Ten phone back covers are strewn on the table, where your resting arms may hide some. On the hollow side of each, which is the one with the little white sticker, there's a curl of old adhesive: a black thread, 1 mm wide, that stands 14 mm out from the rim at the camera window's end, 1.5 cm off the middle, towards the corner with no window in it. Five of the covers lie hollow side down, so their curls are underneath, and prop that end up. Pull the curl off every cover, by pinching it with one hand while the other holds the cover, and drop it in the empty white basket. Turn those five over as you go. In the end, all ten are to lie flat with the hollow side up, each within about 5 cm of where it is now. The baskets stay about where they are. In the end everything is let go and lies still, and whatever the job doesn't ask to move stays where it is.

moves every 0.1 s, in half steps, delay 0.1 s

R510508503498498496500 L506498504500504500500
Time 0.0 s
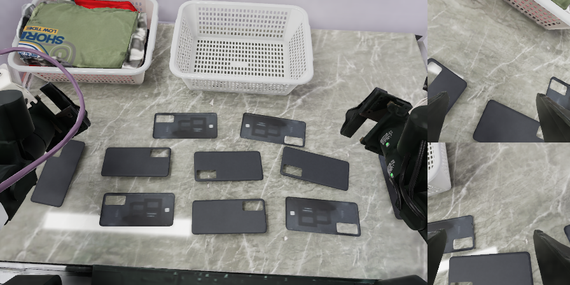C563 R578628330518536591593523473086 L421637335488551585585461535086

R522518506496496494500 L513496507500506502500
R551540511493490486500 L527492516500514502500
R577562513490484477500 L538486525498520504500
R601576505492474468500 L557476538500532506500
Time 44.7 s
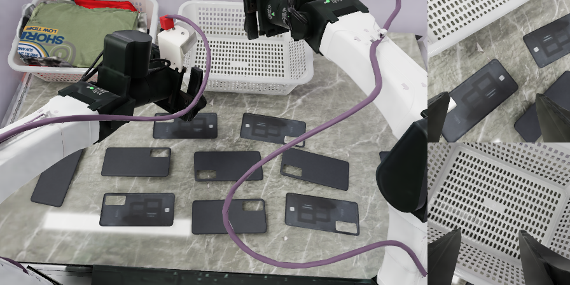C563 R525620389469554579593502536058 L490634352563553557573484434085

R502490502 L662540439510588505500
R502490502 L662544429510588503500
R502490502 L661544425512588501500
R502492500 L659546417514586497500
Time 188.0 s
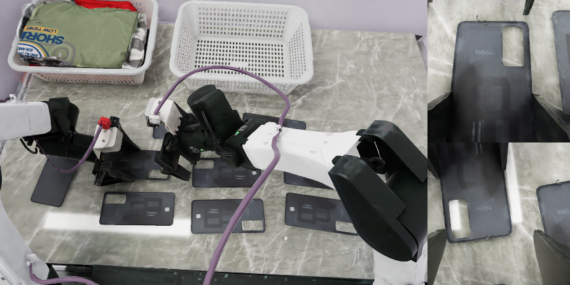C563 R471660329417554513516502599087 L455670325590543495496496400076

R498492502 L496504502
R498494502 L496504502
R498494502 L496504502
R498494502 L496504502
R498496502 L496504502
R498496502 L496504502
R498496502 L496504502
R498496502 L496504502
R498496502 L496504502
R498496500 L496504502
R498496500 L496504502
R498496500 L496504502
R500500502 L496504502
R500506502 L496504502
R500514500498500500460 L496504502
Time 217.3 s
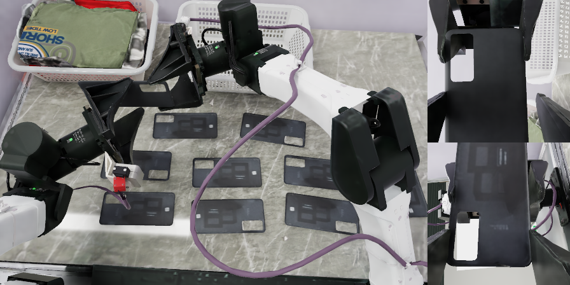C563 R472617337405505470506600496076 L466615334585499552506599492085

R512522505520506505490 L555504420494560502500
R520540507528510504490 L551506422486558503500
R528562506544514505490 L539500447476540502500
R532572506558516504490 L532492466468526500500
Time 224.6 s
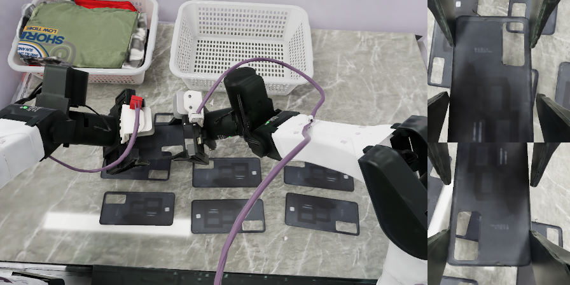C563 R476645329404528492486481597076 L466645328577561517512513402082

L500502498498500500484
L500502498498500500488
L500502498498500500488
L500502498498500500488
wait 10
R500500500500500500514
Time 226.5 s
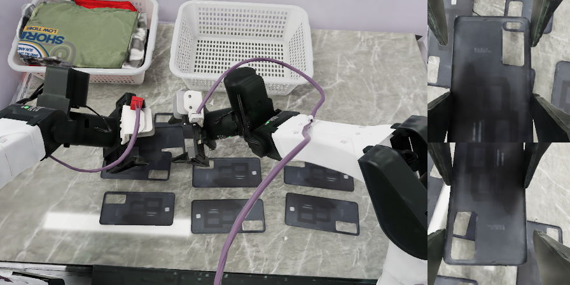C563 R476645329404528492486481597086 L465646327577562516512510401076

L502494504
L500494504
R500496500 L500494504
R500492500502500502500 L500494504
R500474500504500504500 L500494504
R500456500509500507500 L502494504
R503430510511504507500 L498494506
R503404522513508509500 L497496510502496500490
R503388550506520504500 L492494525498488498490
R503386574498532498500 L486494537494482498490
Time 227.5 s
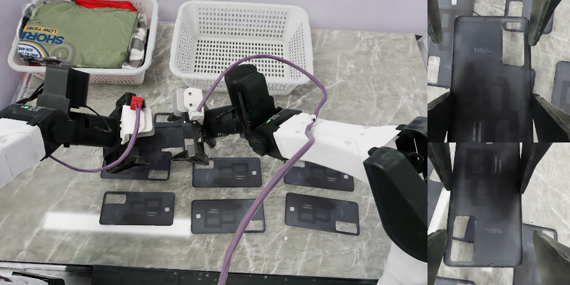C563 R475641330404526493487479597086 L465646327577562516512510401076

R508420588483544487500 L480492554492474497490
R520462589470550476500 L475490568492468497490
R527510570464546472500 L478490562494470496490
R526550554464538472500 L482492553496476498490
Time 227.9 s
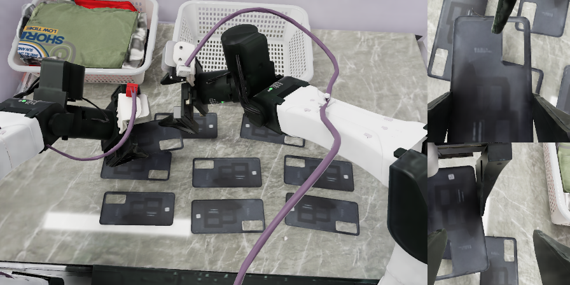C563 R473623341404526506501478598086 L463646332577561520522505403076

R526582532466528474500 L487494539498482502490
R523588520470520478500 L488496531500488504490
R519560515481514485500 L488498525502490504490
R517530513489512491500 L488500525504492506490
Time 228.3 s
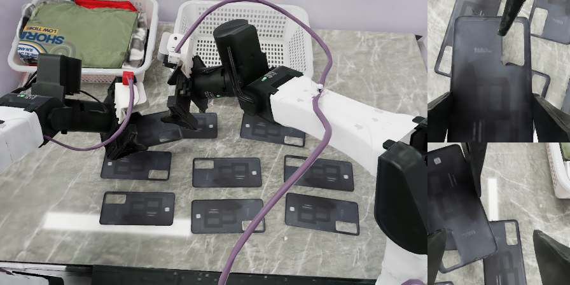C563 R474631345408536512509490599086 L463645334577559523528501404076

R515514513494510494500 L488500523504492506490
R515510513496510494500 L488500523504494506490
R513510513496508494500 L489500521504494506490
R513510513496508494500 L493500517502496504490
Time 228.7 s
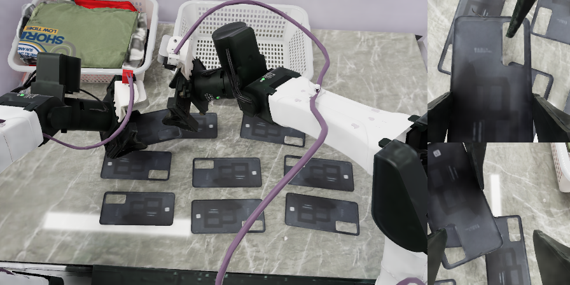C563 R474633345408538512510492599086 L462645336576560525529502404076

R511508511496508496500 L497502508
R509506509498506498500
R504506506
R500504502
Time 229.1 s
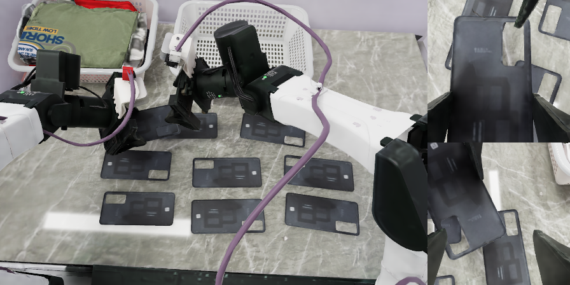C563 R476633347409539515513493599086 L461645337575561527531504405076

R500504498
hold
hold
hold
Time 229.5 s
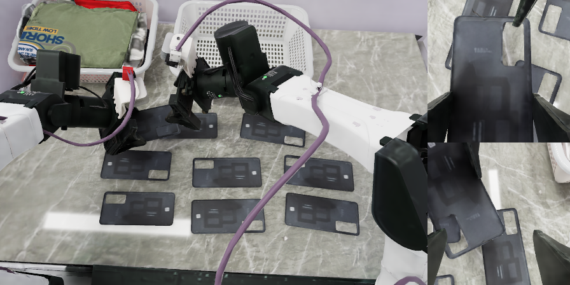C563 R476634347410540515514494599086 L461645337575561527531504405076

R498506498
R498510498498498502500
R498520498498498504460
R498528498498498506460
R498528498499498508460
R498528496499498508476
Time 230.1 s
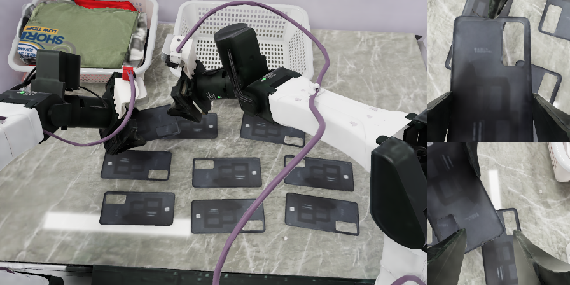C563 R476636347409539515514494599046 L461645337575561527531504405076

R498522496501496508481
R496518496501496508492
R496514494501494508500
R496516494500494506500
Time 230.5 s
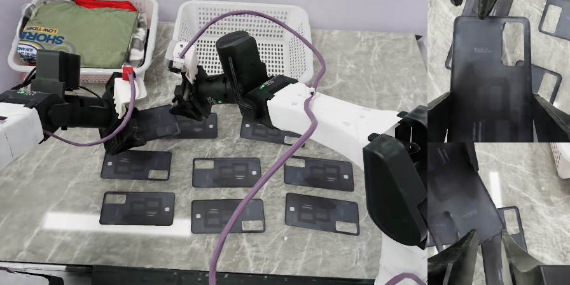C563 R476639348409538516515495599025 L461645337575561527531504405076

R498516494500494504500
R497512492
R499510492
R499508492
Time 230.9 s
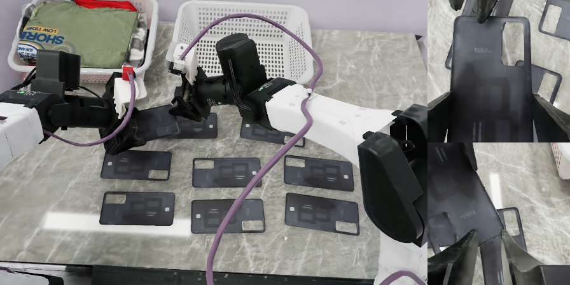C563 R476640348408537515515495599025 L461645338575561527531504405076

R499508492
R499508492
R499508492
R500506494
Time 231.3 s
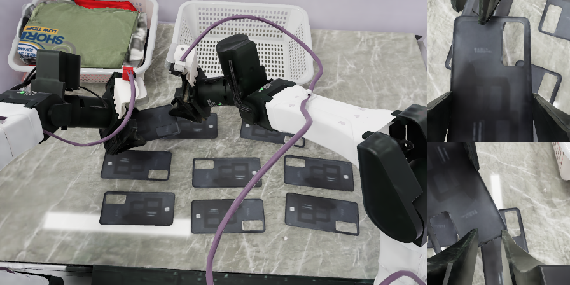C563 R476641348408536514514496599025 L461645338575561527531504405076

hold
hold
hold
hold
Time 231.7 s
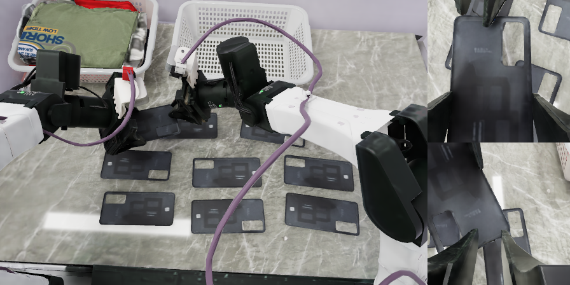C563 R476641347408536513513496599025 L461645338575561527531504405076

hold
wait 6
R500500500500502500476
R500500500500502500476
R500500500500502500485
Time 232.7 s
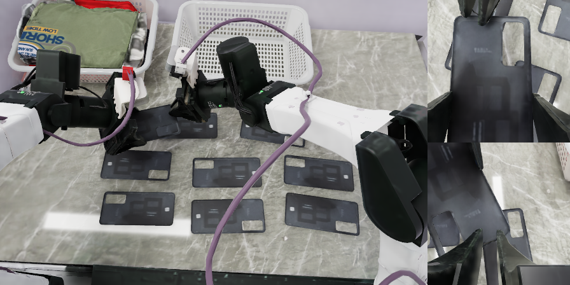C563 R476641347408536514513496599009 L461645337575561526531503405076

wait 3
R500496500
R500494500
R498484502502500502500
R496474504504500504500
R495454508511498507500
R493434511515498513500
R491412513519496517500
R489392517523496520500
R496380522525496520500
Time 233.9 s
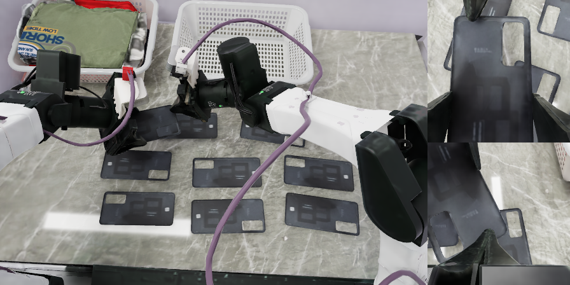C563 R476641347407535514513495599001 L461645337575561526531503405076

R500368530528494522500
R508366536528494522500
R513370537527494520500 L497504492
R514378535527496518500 L497512486492498503490
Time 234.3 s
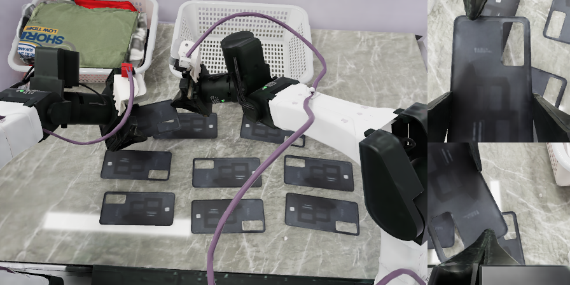C563 R477638349406532513512494599001 L462643340576559528530507405076

R512384535527498516500 L493518482490498505490
R513386537527500516500 L493520482490498505490
R517388541529500514500 L491518485490496505490
R519390545529502514500 L493518484490498505490
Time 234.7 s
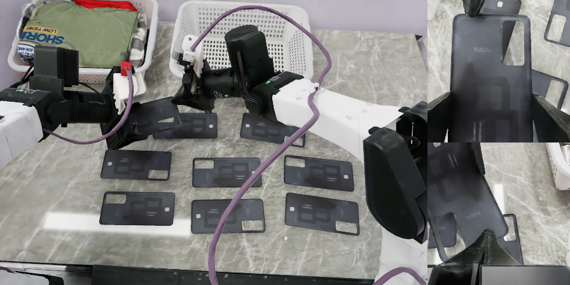C563 R477636350405531511510495599001 L462643339576559528530506405076

R523400541527502512500 L495510492
R511418521521498511500 L502494506
R503426508519496509500 L505490514510500497490
R498426504519494509500 L505490514510500497490
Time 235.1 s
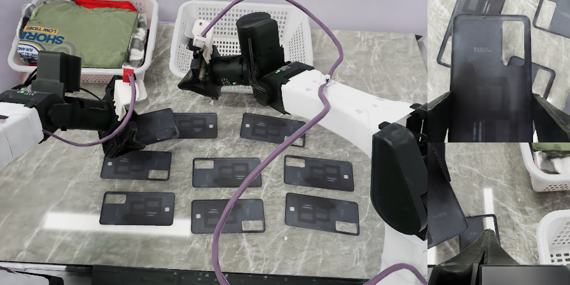C563 R481631356405528516514491599001 L461646336574563524531500405076

R498428504519494509500 L505488514510500497490
R498428504519494509500 L503486514510500497490
R498428504517496509500 L503488510508500497490
R498430504517496509500 L502490506
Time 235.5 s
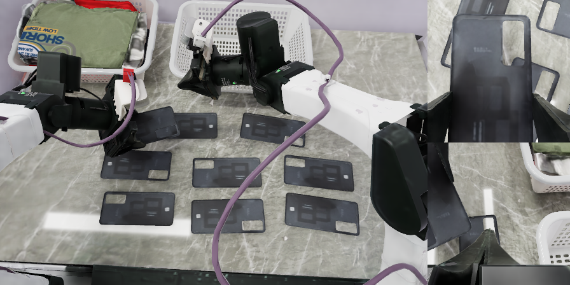C563 R481631356405528515513490599001 L461646337574562526531503405076

R500434504515496507500 L502492502
R500452500512496505500 L502494498
R500476500506498502500 L502496498
R500506498 L502498498
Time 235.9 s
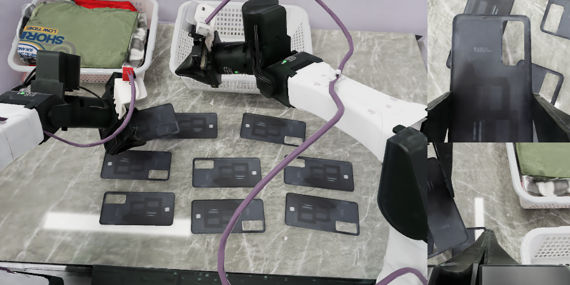C563 R480620357404522516512482598001 L461645338574561528531505405076

R500522498494500496500
R500522500494502496500
R500522500494502496500
R500520500
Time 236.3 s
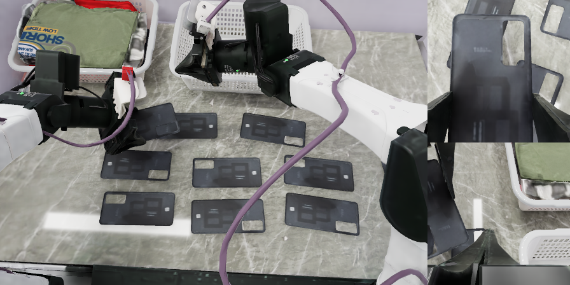C563 R481619356404522515512482598001 L461645338574561528532505405076

R500518500
R500518502
R498516502
R498516502
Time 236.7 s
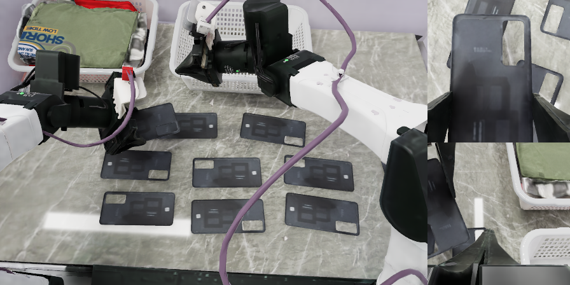C563 R481620356404522515512482598001 L461645338574561528532505405076

R498514502
R507516514496506498500 L488504501498496498490
R512516523494512496500 L476506502500490498490
R529518548488526495500 L444512508502474498490
R549516573483540493500 L417514514506458500490
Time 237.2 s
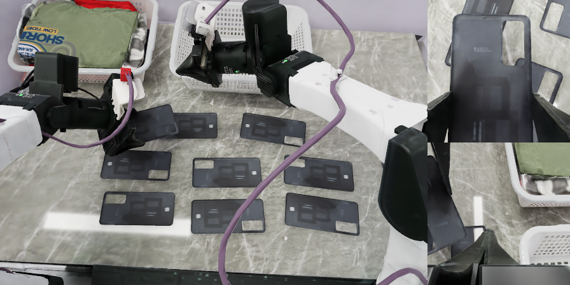C563 R481622357404524517514483598001 L459646337574561528534503406076

R575512603477556492500 L387514518512442499490
R592508620475568492500 L367514521516432499490
R607508623475574492500 L355514518518424501490
R614514617473576492500 L351514514518420501490
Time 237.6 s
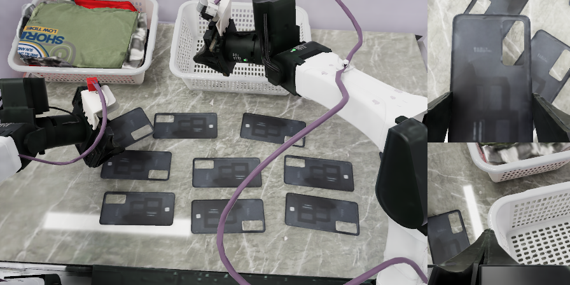C563 R491625371413531538537491593001 L443651335566559547557502418076

R621516606474578494500 L356510506520420501490
R627516602474580494500 L356506498522420501490
R636514591476582496500 L365506489522422499490
R644510586480582495500 L371504483522424499490
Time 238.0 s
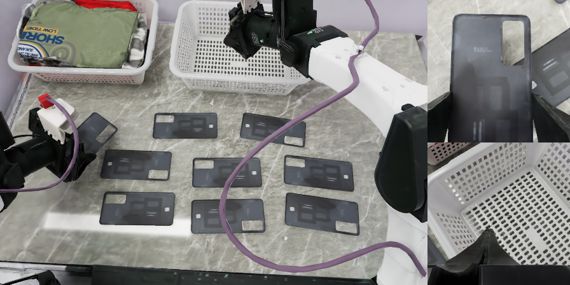C563 R509628386433541561567498574001 L423656331544554571584503445076

R646512576482580495500 L395514483516436499490
R645512570482578495500 L415522484510446499490
R621528564482568495500 L443534492498464498490
R598546555478556494500 L462544497490476497490
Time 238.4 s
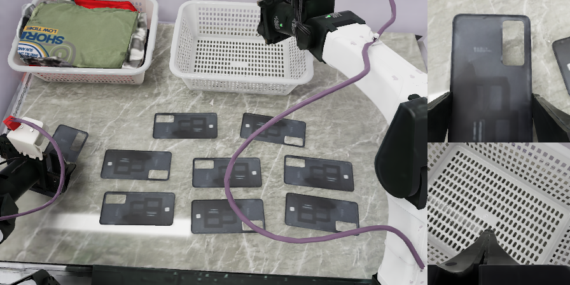C563 R530631397460550577589501545001 L410661325524550583596501472076

R559572546476538494500 L474550498484484495490
R533590536471524492500 L480552495482488495490
R517584521474514494500 L482538495488488499490
R511566511480510495500 L480526499492490503490
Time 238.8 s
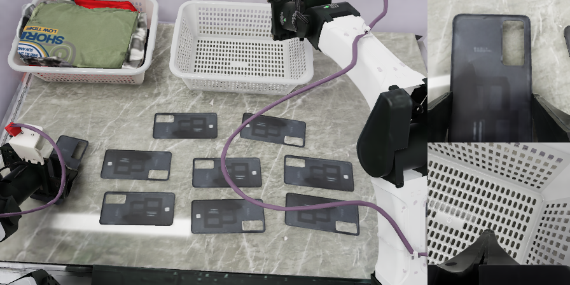C563 R538642405476560576596501529001 L410668323524556580597493476076

R508532501488508497540 L478514503496490506490
R506502504496506500540 L478510505496492506490
R505482508502506502540 L478506505498492506490
R503478510504504502521 L480506505498492506490
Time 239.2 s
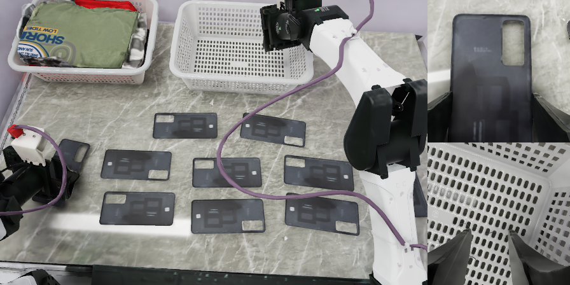C563 R539651405479568571596501527040 L410670322524557579597491477076

R503484510504504502517 L480504505498492506490
R505488508504504502509 L480504505498492506490
R505492508 L482504505498492506490
R502494506 L486504503498494504490
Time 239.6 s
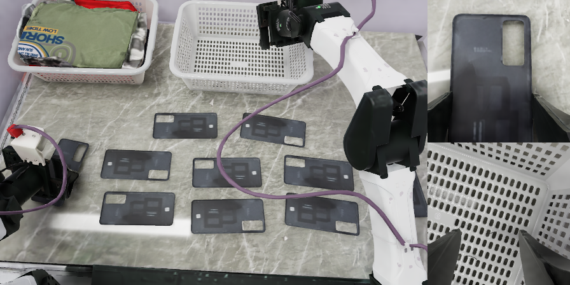C563 R539649405479567571596502526058 L409670323522557579597492478076

R502494506 L490504501
R502494506 L494502500
R502494506
R500494506
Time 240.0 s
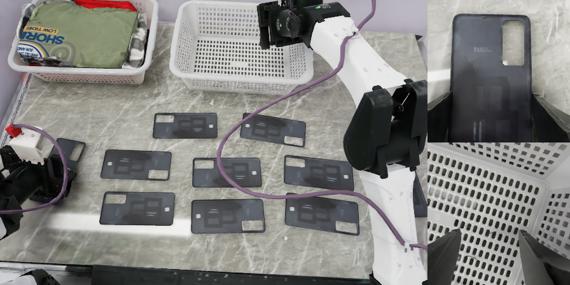C563 R539649405480567571597502525058 L407670323519557580598494480076

R500496504
R500496504
L502502498
L504502498
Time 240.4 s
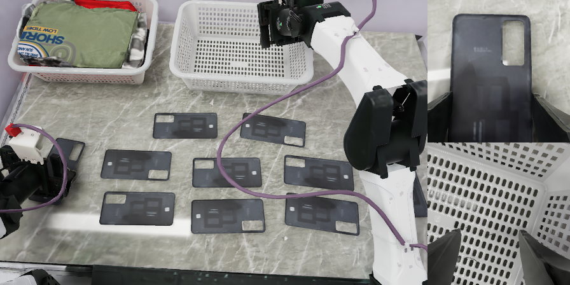C563 R539648406480566572597502525058 L407670323519558579598494481076

L504502498
L504502498
L504502498
R500490496502500500500 L504502498
R502480494504500500500 L504502498
R503450486512500503500 L504502498498500500514
R504422476518500505500 L504502498498500500511
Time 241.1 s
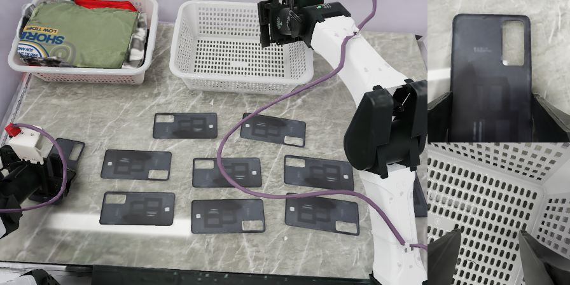C563 R540649406480565573597502525058 L407670323519558579598494481076

R508388467526500506500 L502498498500500500509
R506346474537500508500 L498494500502500502500
R503350484537500510500 L496478504508500503500
R501382490531500508500 L495460510515500507500
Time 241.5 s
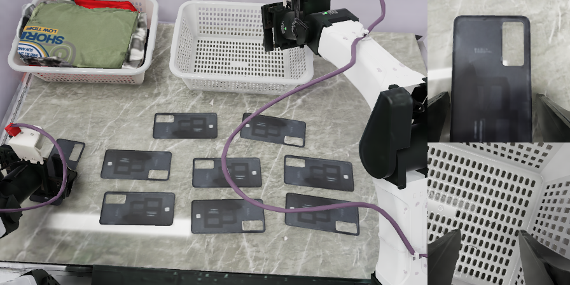C563 R541642401479562576597502525058 L407670323519558579598494481085

R502430494518500505500 L495432518525502512500
R501470492508500501500 L494406530535504520500
R501486490 L505398544534514522500
R501484490 L516402555530522522500
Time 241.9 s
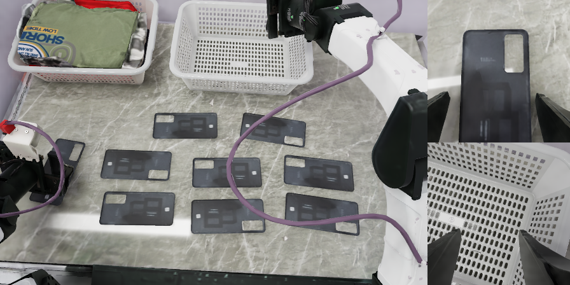C563 R541633401478553582597501525058 L406663325517552584598500481085

R501482490 L543420571518540523500
R501480490 L568434584510556525500
R501478490 L598454584502570524500
R502472494 L617472576496576522500
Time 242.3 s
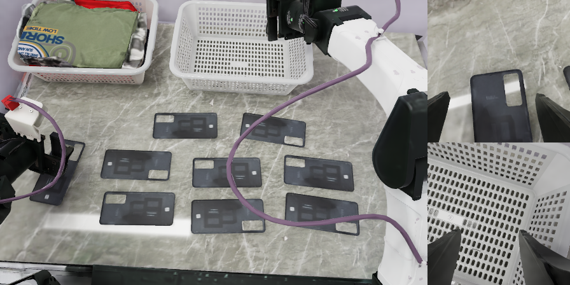C563 R541634401478554581597501525058 L411652335526549583593510465085

R500472498 L632484559493580520500
R500482500 L642490549493582519500
L649492536493584517500
R500508500 L652494528495584514500
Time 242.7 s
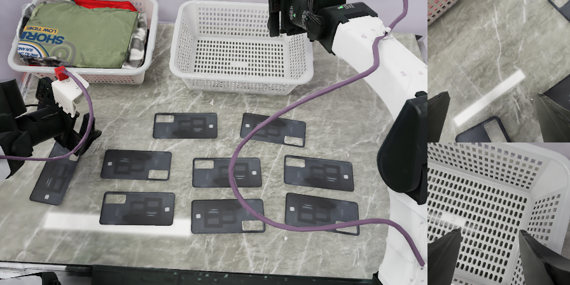C563 R541629400478552583597501525058 L430650346548558565573514434085

R500510500 L656498519495584510500
R500510500 L657500513495584508500
R500508500 L651506514495584508500
R500508500 L645510514494582506500
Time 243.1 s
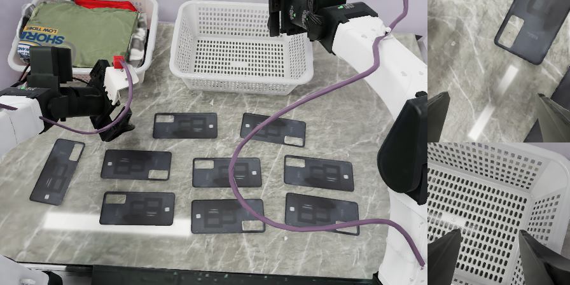C563 R541629400478552583597501525058 L453651352564566539542513410085

R500508500 L619522512494572504500
R500508500 L597534507492560503500
R498508500 L562548496488544501500
R500508500 L541554491486532499500
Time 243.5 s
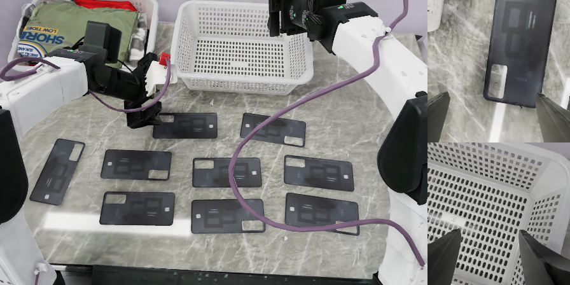C563 R541629400478552583597501525058 L469656357569571515512509401085

R498508500 L529550484486522497500
R500508500 L523542482490516495500
R500508500 L523522486493512492500
R498508500 L526506492499512490500
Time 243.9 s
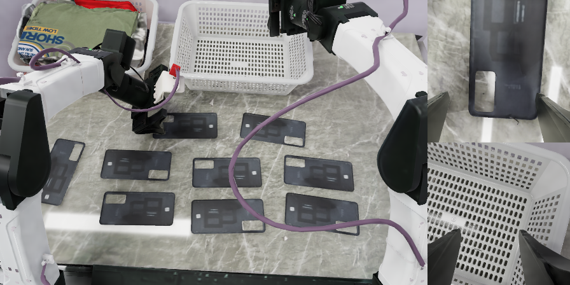C563 R541629400478552583597501525058 L470666356567574503505499400085

R500508500 L526496496501510490500
R500508500 L526492498503510490500
R500506500 L526488500505510488500
R498506500 L526488500505510488500
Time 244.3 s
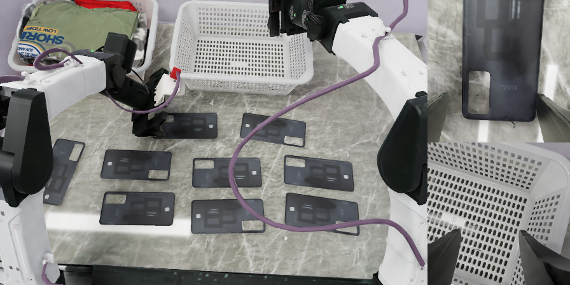C563 R541629400478552583597501525058 L470668355567575501505497400085

R500506500 L526488500505510488500
R500506500 L526488500505510490500
R500506500 L524490500505508492500
R500506500 L518492503504506494500
R500506500 L510496503504504496500
